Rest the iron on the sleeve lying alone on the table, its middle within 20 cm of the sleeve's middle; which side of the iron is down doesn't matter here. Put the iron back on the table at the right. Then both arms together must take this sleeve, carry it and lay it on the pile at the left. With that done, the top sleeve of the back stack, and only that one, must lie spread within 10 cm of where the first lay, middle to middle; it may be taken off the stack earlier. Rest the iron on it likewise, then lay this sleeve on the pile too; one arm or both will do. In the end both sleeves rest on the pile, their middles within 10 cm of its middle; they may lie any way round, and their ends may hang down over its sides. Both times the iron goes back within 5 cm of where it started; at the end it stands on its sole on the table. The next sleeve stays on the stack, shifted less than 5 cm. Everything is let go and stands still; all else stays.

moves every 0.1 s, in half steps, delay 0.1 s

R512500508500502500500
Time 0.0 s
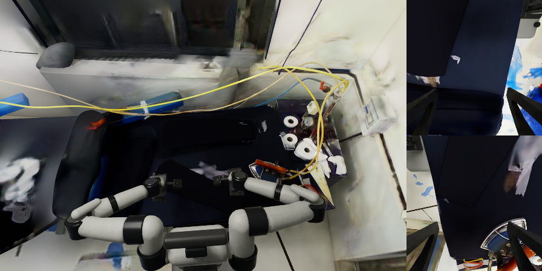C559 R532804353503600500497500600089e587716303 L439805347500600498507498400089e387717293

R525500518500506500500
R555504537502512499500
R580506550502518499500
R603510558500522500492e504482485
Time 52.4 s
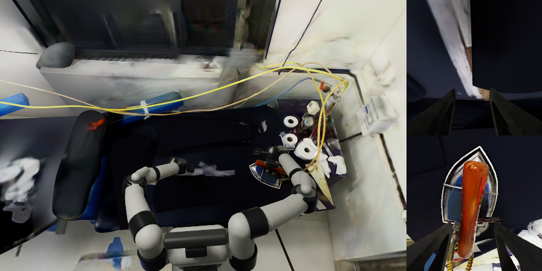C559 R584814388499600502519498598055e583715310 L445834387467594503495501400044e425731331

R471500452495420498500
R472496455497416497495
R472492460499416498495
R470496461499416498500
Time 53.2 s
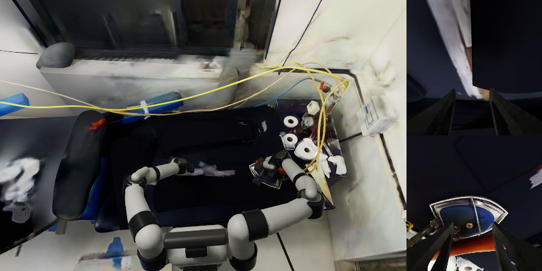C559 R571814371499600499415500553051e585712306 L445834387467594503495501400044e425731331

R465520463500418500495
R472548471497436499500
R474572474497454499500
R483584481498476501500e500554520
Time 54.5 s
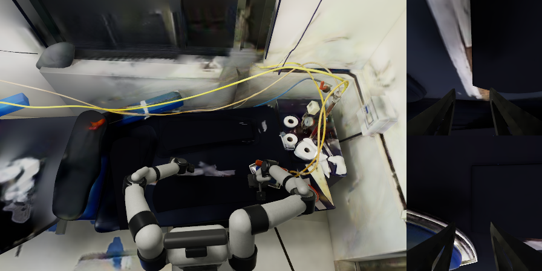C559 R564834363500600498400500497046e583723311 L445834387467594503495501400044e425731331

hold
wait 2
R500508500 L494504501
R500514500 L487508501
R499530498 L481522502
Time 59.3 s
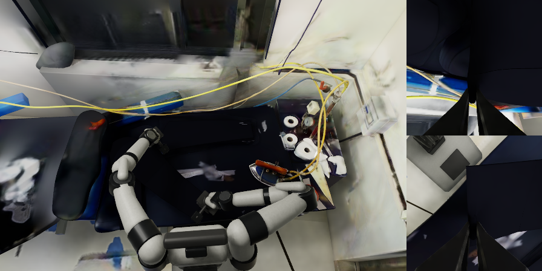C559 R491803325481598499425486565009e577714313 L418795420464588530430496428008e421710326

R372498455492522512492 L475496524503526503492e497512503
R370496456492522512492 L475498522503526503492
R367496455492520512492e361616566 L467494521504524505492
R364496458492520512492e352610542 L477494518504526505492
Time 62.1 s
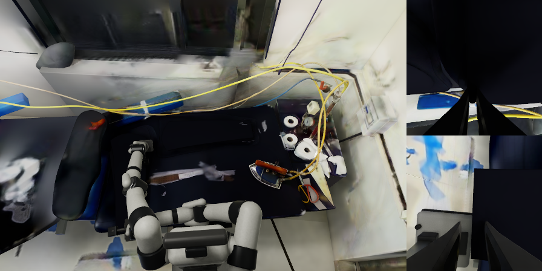C559 R397827303460592500484494599032e492770313 L404827431488580558401492491011e423742332

R497496499 L488496498500498500522
R497496499 L490496498
R497496499 L490496498
R497496499 L492494501
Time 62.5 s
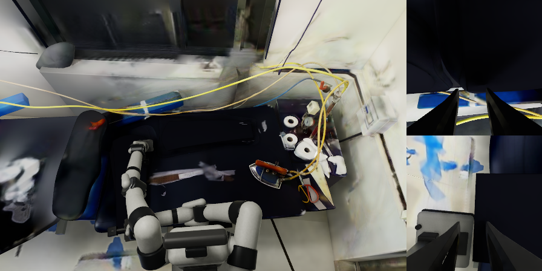C559 R396827303460592499484494598034e492770313 L404827431488581558401493490034e422743331

L497496503
hold
hold
hold
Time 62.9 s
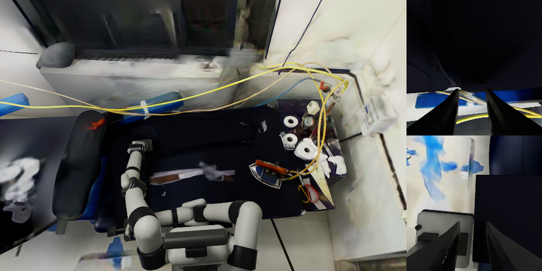C559 R396826303460591499484494598034e492770313 L403826431488580558401492490034e421742331

hold
R504488500 L504488494
R509474501 L507476491
R528454505 L504442483
R545442513 L503410477505496502500
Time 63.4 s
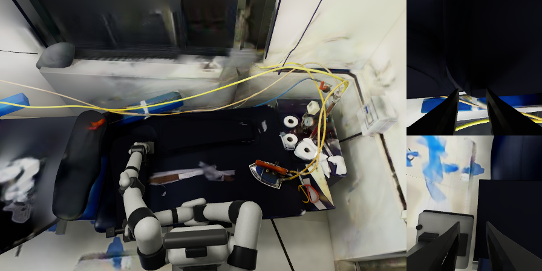C559 R396821301458591498482494598034e493770314 L406826427489582556401493491034e419738329

R563458521 L510416463
R576480524 L509432455505496502500
R589496529 L521448443
R592496532e577516523 L531456436
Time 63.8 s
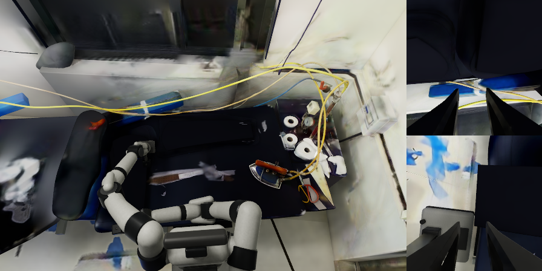C559 R408811303457590497482494598034e502773317 L412812419488581558401492491034e405725319

R587496530 L529458446
R579498531503504497500 L525456457
R557502526 L512470471
R539504520 L505484482
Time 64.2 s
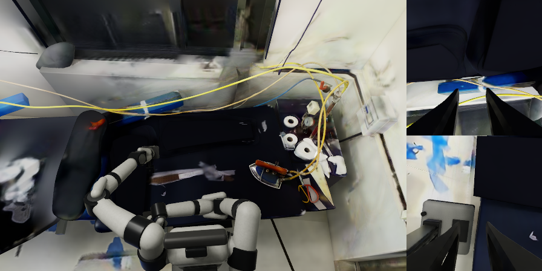C559 R423809306458591497482495598034e515774321 L419805408488581558401492491034e399717311

R522504515 L500490496
R510502513 L499494498
R503502512
R502500510
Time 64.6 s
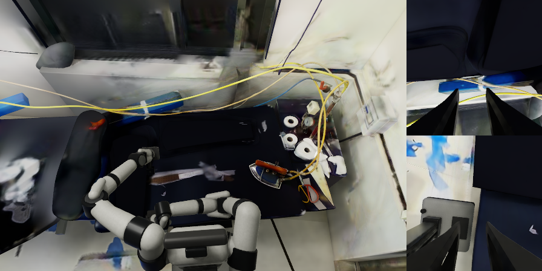C559 R426810307458591497482495598034e518774322 L419804407488581558401492491034e398716310

R503500512
R503502512
R503502507
R502502504
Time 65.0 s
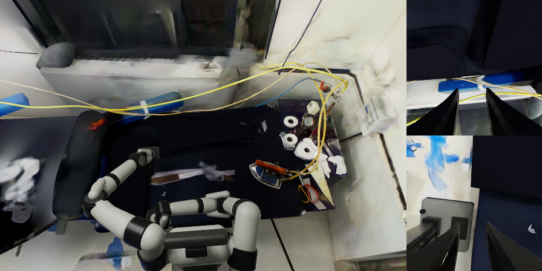C559 R426809308458591498483494598034e518774322 L419803407488580558401492490034e398715310

hold
hold
hold
hold
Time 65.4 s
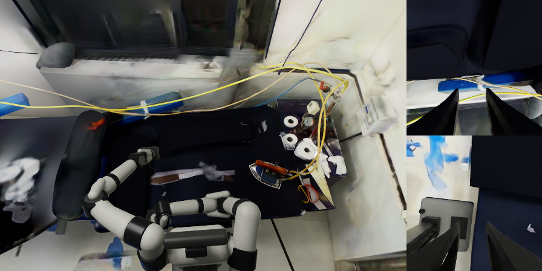C559 R426809309458591498483494598034e518774322 L419803407488580558401492490034e398715310

hold
hold
hold
hold
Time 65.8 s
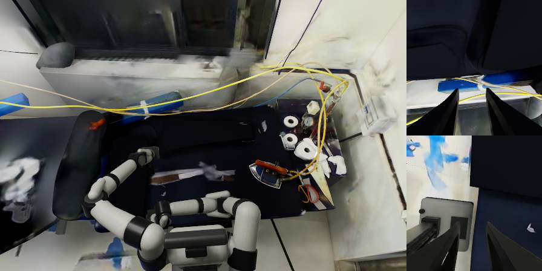C559 R426809309458591498483494598034e518774322 L419803407488580558401492490034e398715310

hold
hold
hold
hold
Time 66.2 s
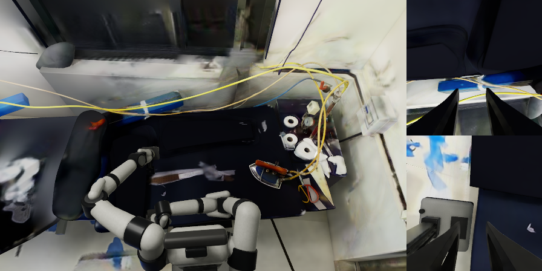C559 R426809309458591498483494598034e518774322 L419803407488580558401492490034e398715310

done
